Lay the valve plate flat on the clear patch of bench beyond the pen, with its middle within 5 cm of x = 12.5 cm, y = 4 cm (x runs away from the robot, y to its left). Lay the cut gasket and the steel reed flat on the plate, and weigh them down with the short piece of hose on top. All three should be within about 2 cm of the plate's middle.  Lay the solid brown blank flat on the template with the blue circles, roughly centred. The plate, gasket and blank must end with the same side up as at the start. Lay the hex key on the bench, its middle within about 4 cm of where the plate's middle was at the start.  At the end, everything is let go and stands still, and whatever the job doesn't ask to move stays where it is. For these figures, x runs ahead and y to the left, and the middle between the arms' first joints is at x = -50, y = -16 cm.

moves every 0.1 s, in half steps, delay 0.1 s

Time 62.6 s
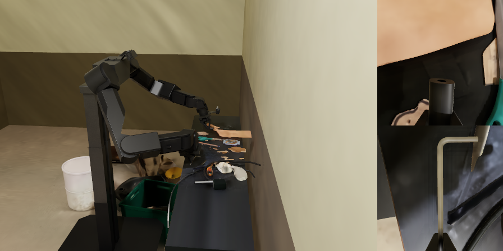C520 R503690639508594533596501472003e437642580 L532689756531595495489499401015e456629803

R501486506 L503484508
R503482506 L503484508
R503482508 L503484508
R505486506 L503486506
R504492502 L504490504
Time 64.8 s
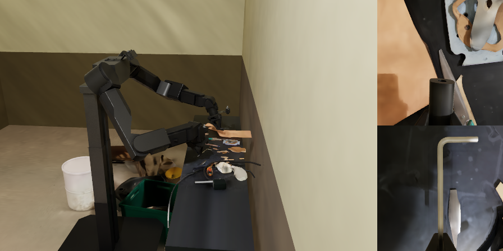C520 R515689661519593531585500447003e447647593 L548685741533594487467499406015e469627792

R523544546496508502500 L551518448502516504500
R519552532496508504500 L543522453504516504500
R510538521498504504500 L527520473502506504500
R503526510 L518528482502502504500
R502520498 L516536480502504504500
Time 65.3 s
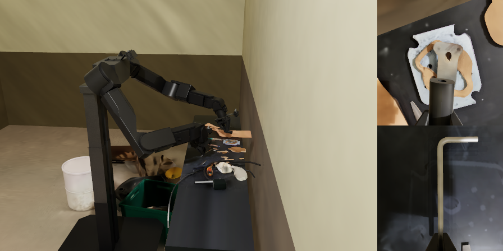C520 R520695671520593530581501442003e453648602 L558685730531593483455499411015e479625781

R500522496 L517534472502504504500
R500522498 L515528472
R498522498e506496501 L512524483502502502500
R498520500e506494501 L505522491
R498516498 L499524494
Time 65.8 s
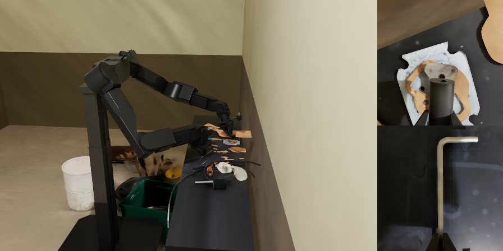C520 R520697672521593530582500442003e453648603 L562689726530594482453498412015e482625774

R503514494 L497524492
R501518494 L497528492
R501518494 L495524490
R499514494 L493524493
R500512496 L493526493
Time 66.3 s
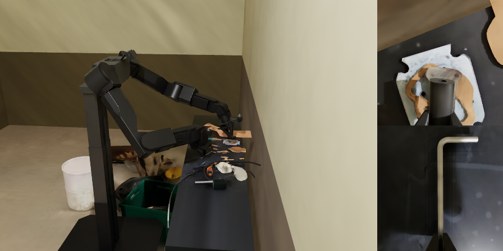C520 R520698672521593530582501442003e454648603 L563691726531593482453498412015e483625773

R500510496 L493526493
R500510496 L491524493
R500510496 L491520493
R500510498 L491518493
R498506500 L491518493
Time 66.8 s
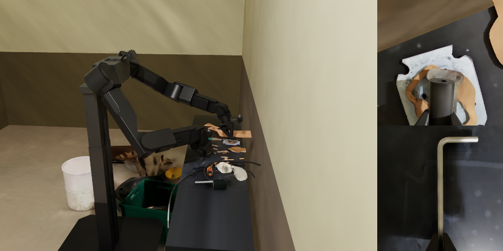C520 R520699671520593529581501442003e454648603 L563693726531593482453499412015e483626772

R498504500 L493514493
L496508496
L496506500
L496506500
L496504500
L498504500
L496504500
L498504500
hold
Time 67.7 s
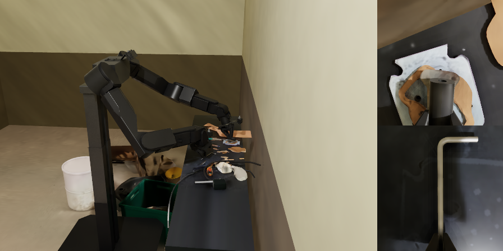C520 R520699671520594529581501441003e454648603 L562694725530594483453499412015e483626771

hold
hold
hold
R500500500500500500514 L500500500500502500530
R500500500500500500513 L500500500500502500530
R500500500500500500510 L500500500502500500520
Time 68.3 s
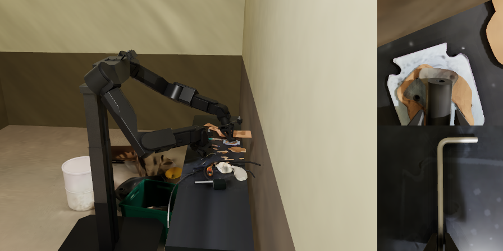C520 R520699671520594529581501441010e454648603 L562694725530594483452499412033e483626771

hold
hold
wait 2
R500482500 L500480498
R500464498 L500464498
R487440493 L493440507
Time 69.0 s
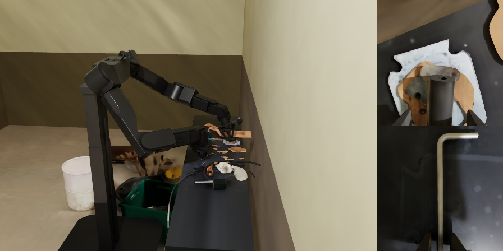C520 R519699670519594527581501441015e453648602 L561694725529594484452500412044e483626772

R477420490504498496500 L486424518
R465408470503500494500 L472410539
R450406461506500495500 L460402544495500494500
R461436478506498495500e480476446 L472432523495502494500
R481470496506498495500e497480470 L487472507
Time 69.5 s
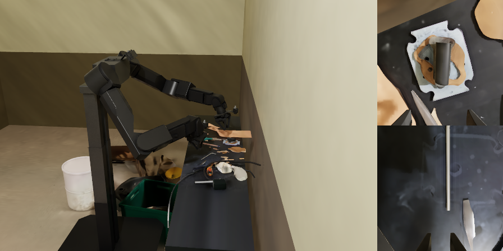C520 R512683665519594527580500441015e450646595 L555678730529594484452500412044e479622783

R490490505 L494498499
R497486508 L496500498
R497488506
R499488506
R498492504
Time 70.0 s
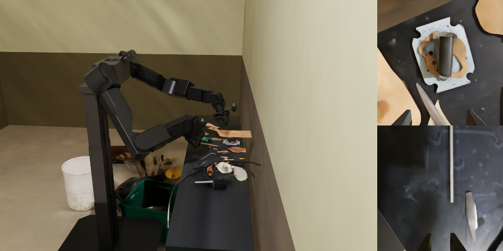C520 R510682664520594528581501441015e449644592 L554676731530594484452500412044e478622786

R500494500
hold
hold
hold
hold
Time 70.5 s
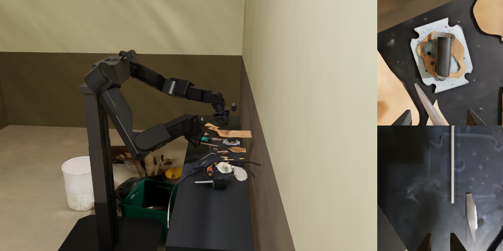C520 R510681664520594529581500441015e449644591 L554676730530594484452500412044e477622786

hold
hold
hold
hold
hold
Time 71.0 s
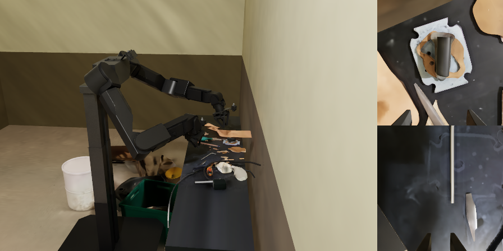C520 R510681664520594529581500441015e449644591 L554676730530594483452500412044e477622786

hold
hold
hold
hold
hold
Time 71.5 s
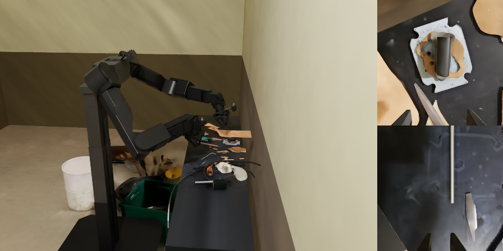C520 R510681664520594529581500441015e449644591 L554676730530594483452500412044e477622786

hold
hold
hold
hold
hold
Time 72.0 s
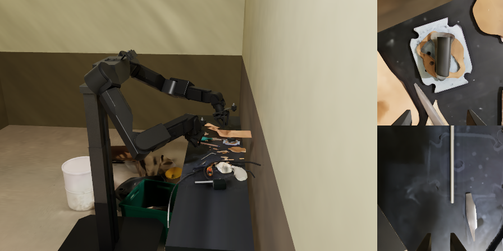C520 R510681664520594529581500441015e449644591 L554676730530594483452500412044e477622786

done
